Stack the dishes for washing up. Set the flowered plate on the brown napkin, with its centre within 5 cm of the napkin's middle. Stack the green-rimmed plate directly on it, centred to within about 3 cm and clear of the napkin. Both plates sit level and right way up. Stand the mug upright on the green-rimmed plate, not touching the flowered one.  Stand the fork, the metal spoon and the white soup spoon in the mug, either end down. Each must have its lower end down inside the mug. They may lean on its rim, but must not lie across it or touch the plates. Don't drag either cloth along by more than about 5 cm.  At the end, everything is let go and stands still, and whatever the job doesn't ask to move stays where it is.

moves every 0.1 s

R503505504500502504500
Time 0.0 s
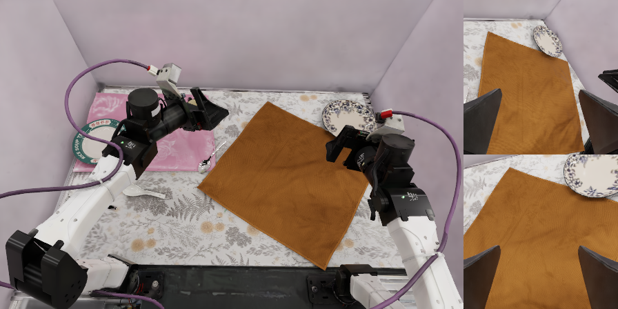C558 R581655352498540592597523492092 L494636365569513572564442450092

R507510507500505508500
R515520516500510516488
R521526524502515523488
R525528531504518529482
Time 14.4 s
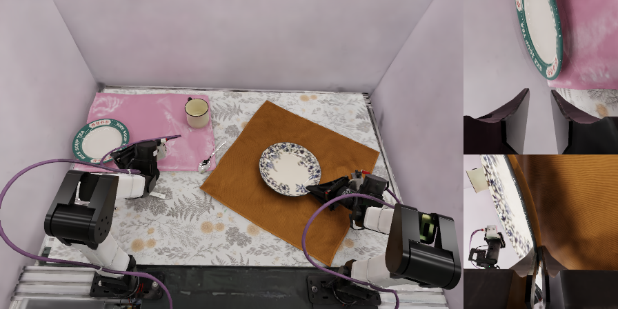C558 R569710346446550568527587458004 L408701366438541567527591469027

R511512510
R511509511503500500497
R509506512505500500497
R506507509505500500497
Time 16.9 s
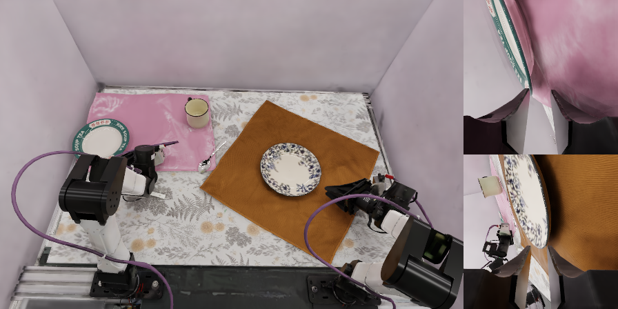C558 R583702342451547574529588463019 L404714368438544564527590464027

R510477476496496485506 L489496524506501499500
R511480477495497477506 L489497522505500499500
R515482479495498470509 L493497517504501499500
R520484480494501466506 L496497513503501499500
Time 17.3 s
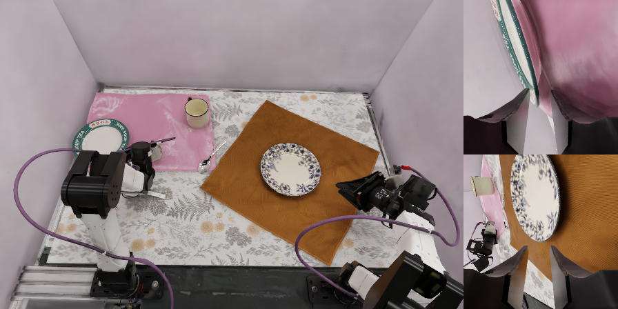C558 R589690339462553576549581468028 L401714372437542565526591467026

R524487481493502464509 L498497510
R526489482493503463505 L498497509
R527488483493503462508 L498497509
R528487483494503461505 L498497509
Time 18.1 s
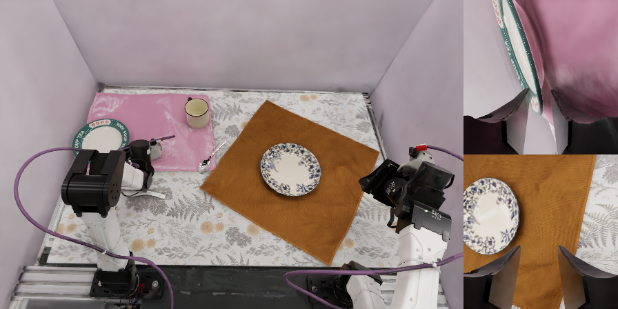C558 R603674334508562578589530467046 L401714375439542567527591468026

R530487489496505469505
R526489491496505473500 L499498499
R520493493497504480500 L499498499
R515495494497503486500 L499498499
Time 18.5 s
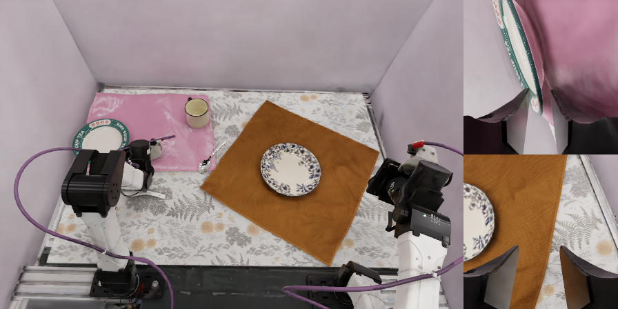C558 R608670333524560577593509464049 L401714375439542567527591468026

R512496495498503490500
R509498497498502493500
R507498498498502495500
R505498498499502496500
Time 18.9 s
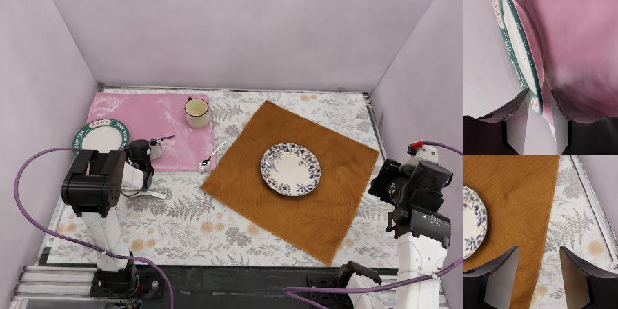C558 R610670332526559576593505464049 L401714375439542567527591468026

R505498498499502496500
R505499498499502496500
R504499499499501497500
R502499499
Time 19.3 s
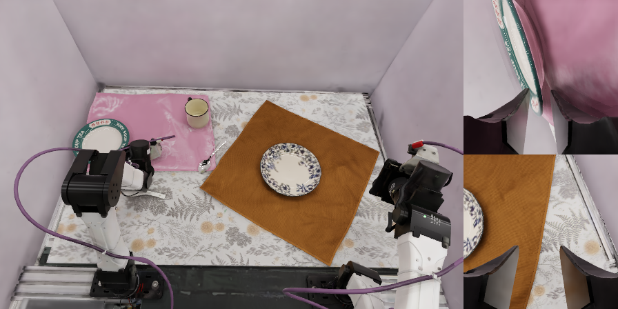C558 R611670332529559575593502462049 L401714375439542567527591468026

hold
hold
hold
hold
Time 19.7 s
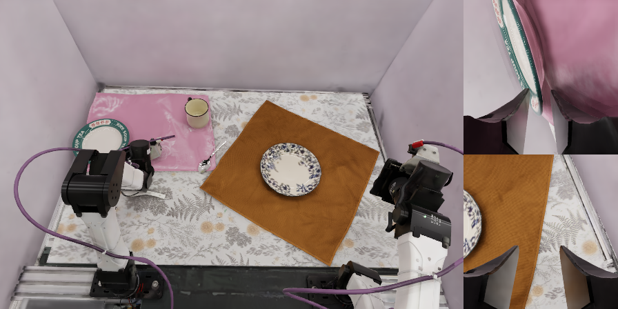C558 R611670332530559575593501462049 L401714374438542567527591468026

L500498500500500500474
L500497500500500500474
L500494500500500500485
L501496499499501499494
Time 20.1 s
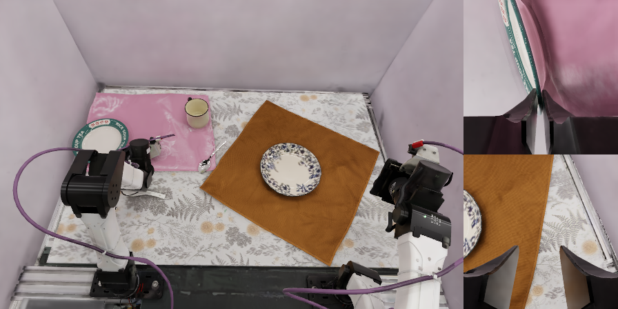C558 R611670331530559575593501462049 L401712375438541567527591470006

L501488499500501501495
L501480499502501503495
L501468499504501505495
L501460498505501507500
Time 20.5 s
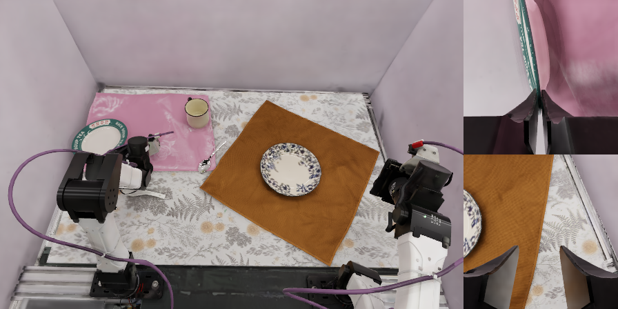C558 R611670331530559575593501462049 L400708375437539568526592472004

L502454499507501509500
L502449500509501510500
L501451501511500510497
L499456501510499509497
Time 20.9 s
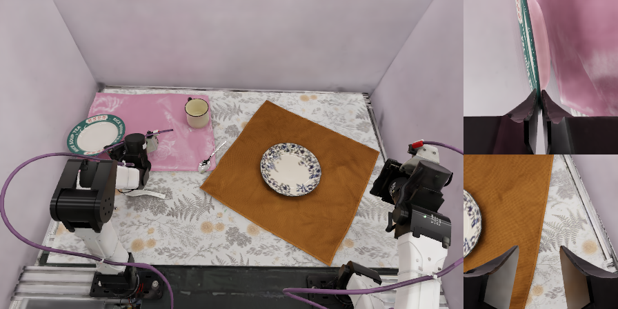C558 R611670331530559575593501462049 L400700375437535569522594472004

L500465500509499507497
L501470501509499506497
L501473501509499505497
L501474501509499505497
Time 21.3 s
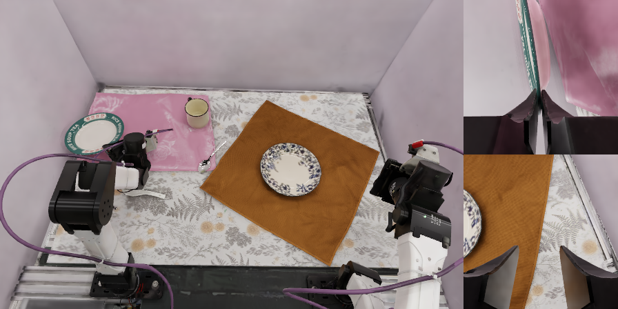C558 R611670331530559575593501462049 L400699374436534569520594472004

L501474501509499505497
L501474501509499505497
L501475502510499504497
L501477504510499502497
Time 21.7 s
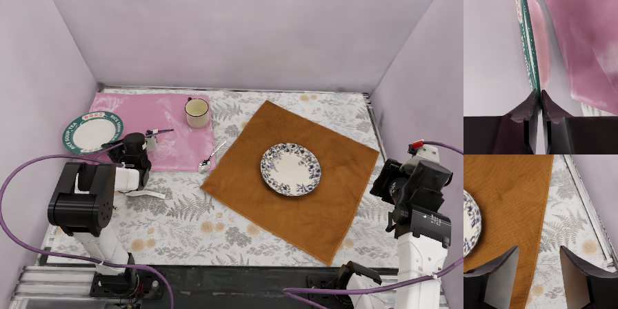C558 R611670331530559575593501462049 L400696374435531569517595474004

L510478503509503501497
L519481501506506500497
L536478498504513500497
L549475497502518499497
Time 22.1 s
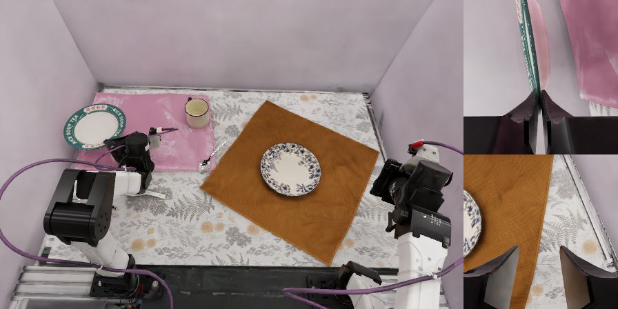C558 R611670331530559575593501462049 L406688373438524575514597480004

L560474495500523499497
L566476495498525499497
L570484495495528499497
L573493495493529500497
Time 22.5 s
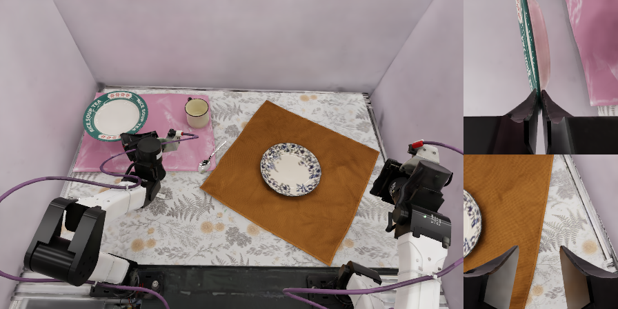C558 R611670331530559575593501462049 L426674370457519588511598484004

L575502494491529501497
L577507493491529502497
L578512493491529502497
L578513492492529502497
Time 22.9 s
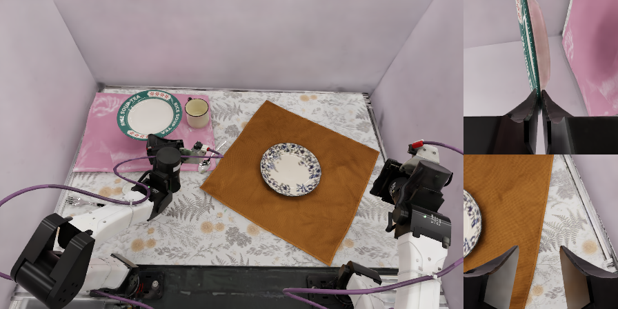C558 R611670331530559575593501462049 L449671366481521596504598479004

L579513492494529501497
L579512492495529501497
L581510492496529500497
L582510493496528500497
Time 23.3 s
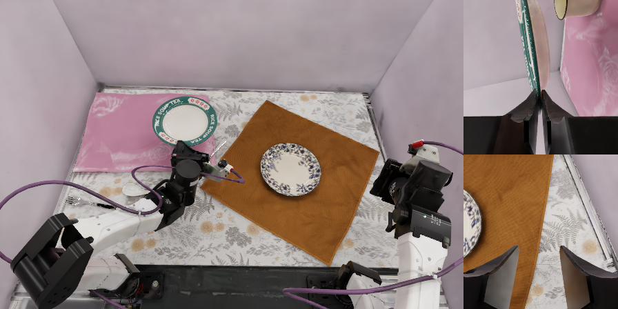C558 R611670331530559575593501462049 L471673361507523597497597477004

L584512495496529500497
L588511497497529499497
L589510497499530497497
L591510497501531496497
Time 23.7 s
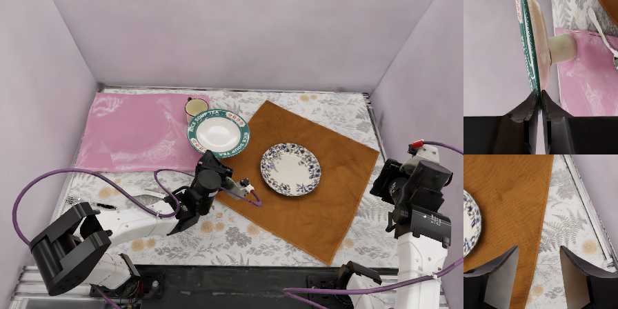C558 R611670331530559575593501462049 L492679357529529591486596474004

L590514496501532495497
L589519496501532494497
L586522495501531493497
L584524494502531492497
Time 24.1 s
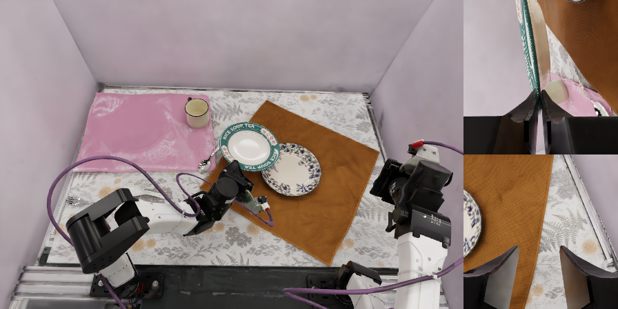C558 R611670331530559575593501462049 L513690354551533580478594475004

L578520494502529491497
L572516494503528490497
L563507495503524490497
L557502495503521489497
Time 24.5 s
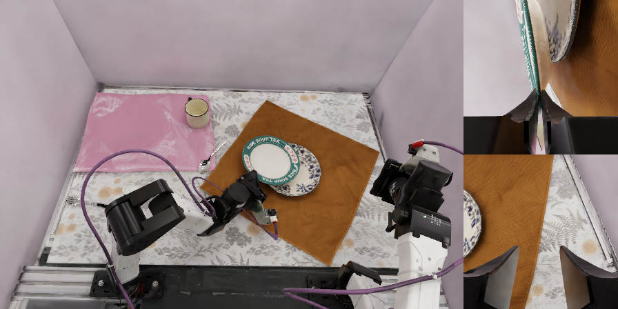C558 R611670331530559575593501462049 L527702352565534568473594478004

L547496496503518490497
L540494497503515490497
L531492498502512491497
L525491499502509492497
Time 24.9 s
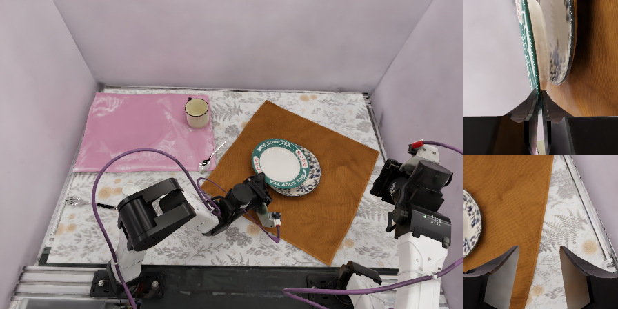C558 R611670331530559575593501462049 L533703351571532563474595481004

L522490499502508493497
L521490500501508493497
L521491500501507493497
L521491499501507493497
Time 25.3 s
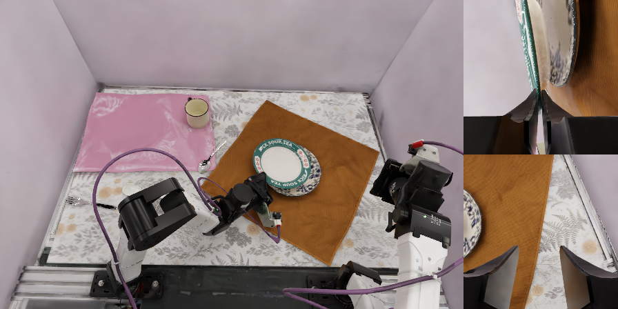C558 R611670331530559575593501462049 L534702352572531562475595482004

L518492499501507493497
L513495498500505495497
L507498497500504497497
L503500499
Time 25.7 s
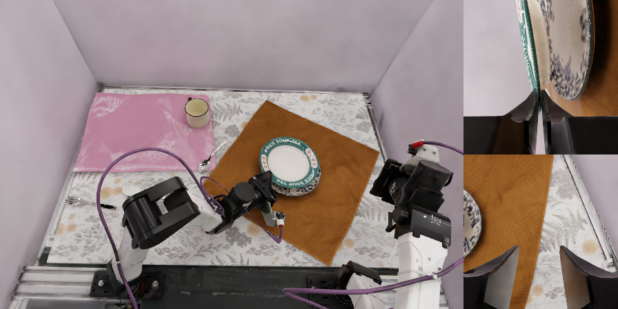C558 R611670331530559575593501462049 L538700351577526558479597485004

hold
L499502501
L498502501
L498502501
L498501501
L498501501
L498501501
hold
L503507502
L508512504
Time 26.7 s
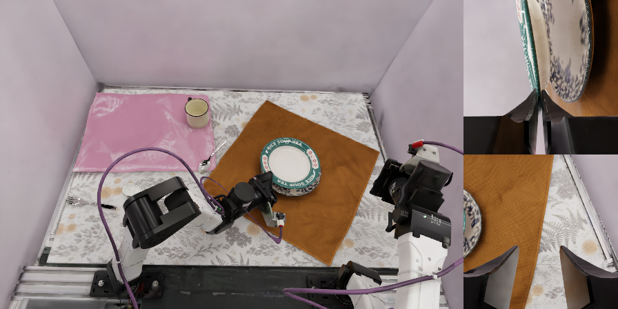C558 R611670331530559575593501462049 L539701351578526558479597485004

L509516505
L507516504
L504513502
L504509501
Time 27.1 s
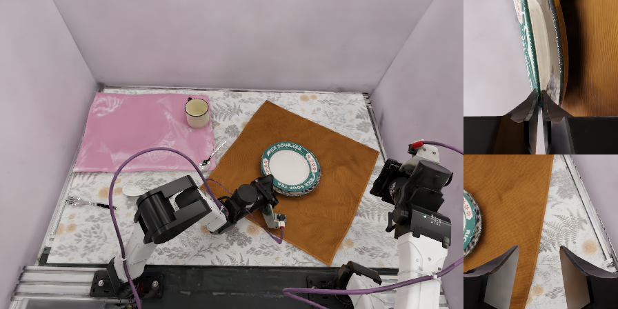C558 R611670331530559575593501462049 L541708352577529557477596483004

L504507501
L503507501
L501506500
L501505499
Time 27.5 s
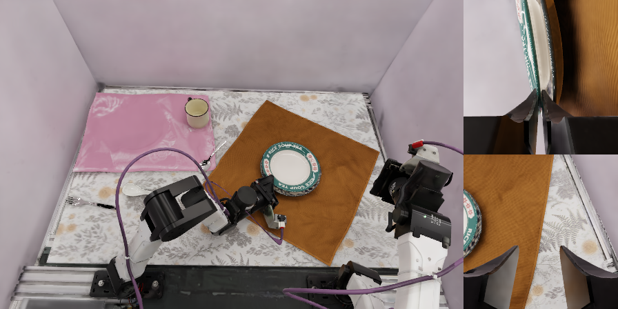C558 R611670331530559575593501462049 L541710353578525558479597485004

L500504499
L500504499
L500504499
L500504499
L500503499
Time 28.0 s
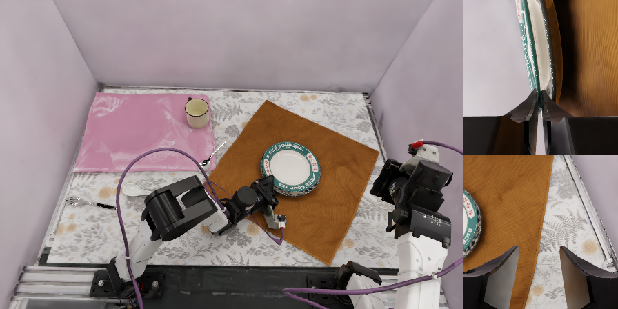C558 R611670331530559575593501462049 L542710353578525558480597485004

L500503499
L499503499
L499503499
L499503500
L499503500
L499503500
L499503500
L499503500
L499503500
L499503500
L499503500
L499503500
L499502500
L499503500
L499502500
L499502500
L499502500
L499502500
L499502500499500501517
L499502500499500501517
L499503499499500501515
L498509497498500503500
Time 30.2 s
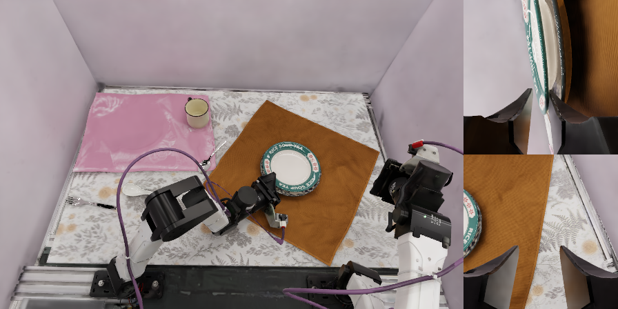C558 R611670331530559575593501462049 L542708353578523558482597487019

L497510497497500503500
L497509498498500503500
L497509498498500503500
L497509497494500508500
L496508497491500512500
L495508496486500518500
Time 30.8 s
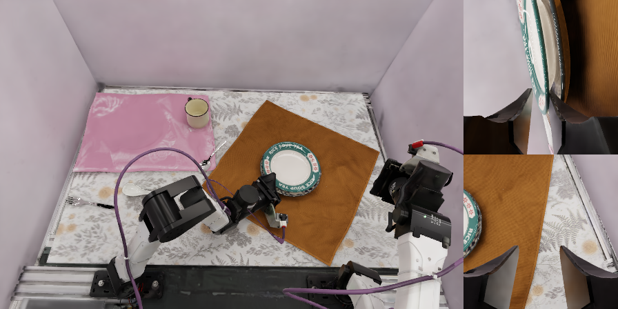C558 R611670331530559575593501462049 L542709353577529558477596483020

L495507496484500521500
L495506496483500522500
L494505496483500522500
L491501493486500518500
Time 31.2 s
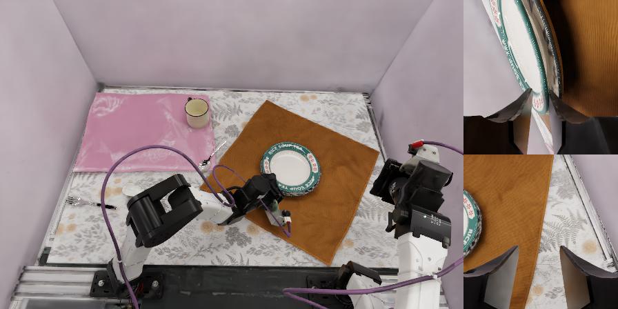C558 R611670331530559575593501462049 L541710353568551552459586470020

L488498491489500514500
L484493487492501509500
L482490485495501505500
L480482483497501503500
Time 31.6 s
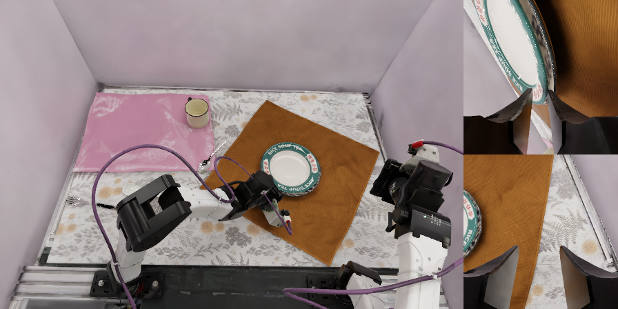C558 R611670331530559575593501462049 L538708350563561549451579464020

L478475481
L473466487497496497500
L468462494494492495500
L465469507489484490509
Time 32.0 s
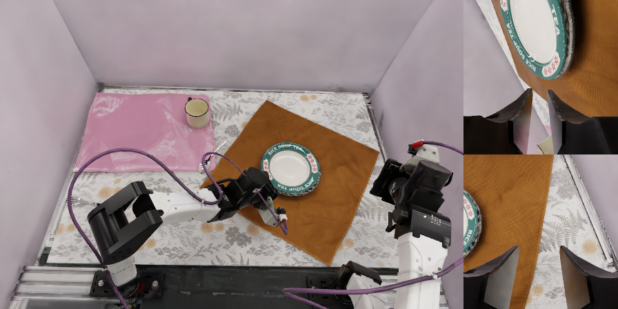C558 R611670331530559575593501462049 L532695347564558550456582462021

L463477518486478486509
L459486531482472484512
L459489536481471482506
L462486538482470480506
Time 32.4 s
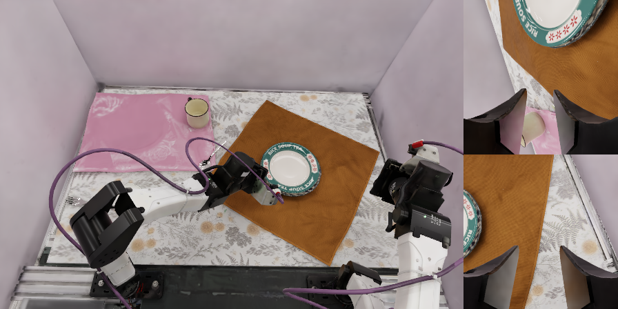C558 R611670331530559575593501462049 L520691356558558558480579442033

L466481538484470477500
L469482535485470476500
L471485534485470476500
L470490535485469476500
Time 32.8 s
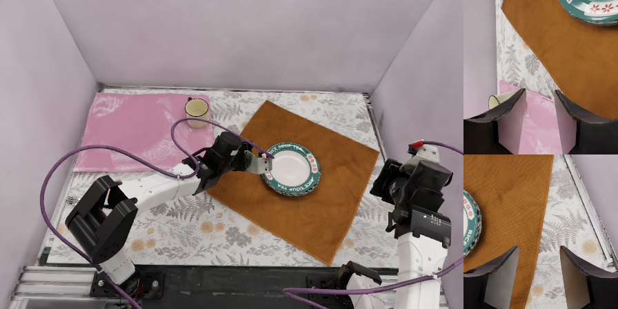C558 R611670331530559575593501462049 L511686368551555566516570430035

L469494537484469476500
L467502538483469477500
L466509539482469478500
L466511537482469478500
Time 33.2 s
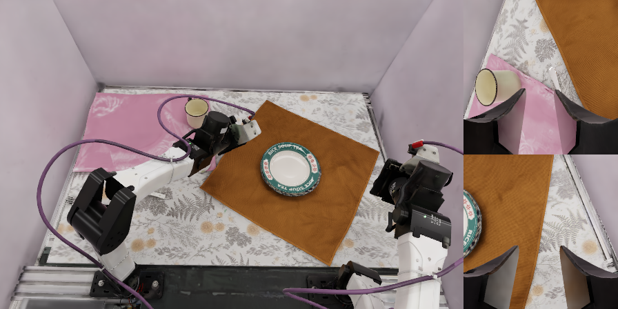C558 R611670331530559575593501462049 L501683380542554573551553432035

L467510536482469478500
L466508537482469478500
L465508538482469478500
L464509538482470478500
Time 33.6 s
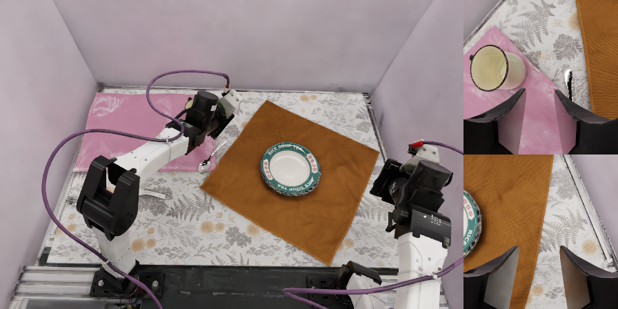C558 R611670331530559575593501462049 L491683393531557577579530446035

L464512536482470479500
L469513529483474481500
L474513523485477483500
L482513514487483487500
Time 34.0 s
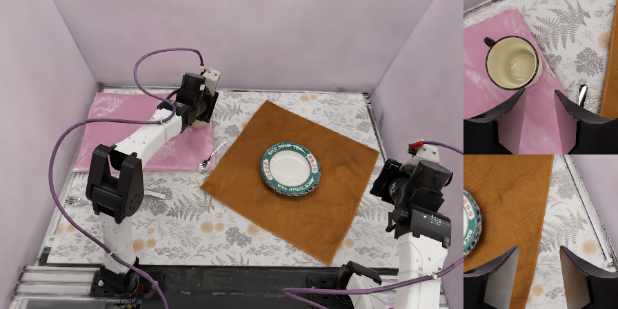C558 R611670331530559575593501462049 L481683404521561576594509467035

L487512509490488490500
L493511504493493494500
L496510501495497497500
L499509501496499498500
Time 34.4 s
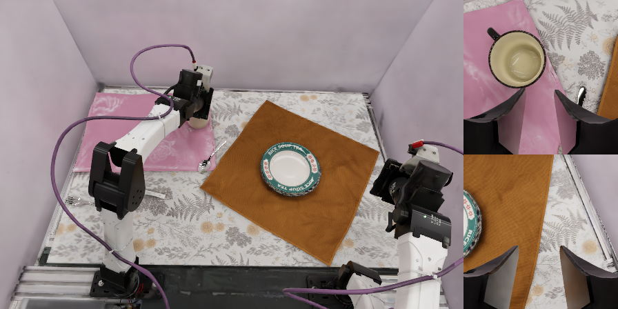C558 R611670331530559575593501462049 L479684405518565574597502475035

L499507502497499499500
L499506503
L499507503
L499506502
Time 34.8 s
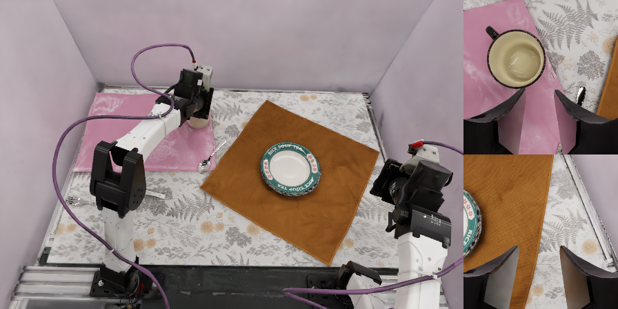C558 R611670331530559575593501462049 L479685406518566573597501475035

L499504501
hold
L500498501
L500498501
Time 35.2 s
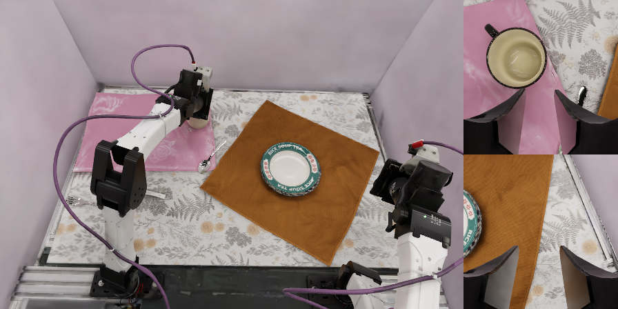C558 R611670331530559575593501462049 L479686406518566573597501475035

hold
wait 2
L503504509
L506508518
L509513528
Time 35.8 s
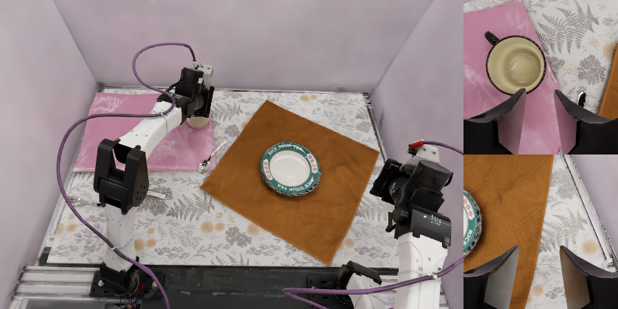C558 R611670331530559575593501462049 L480686410518565574597500475035

L509519530
L508523525
L506524520
L503524512
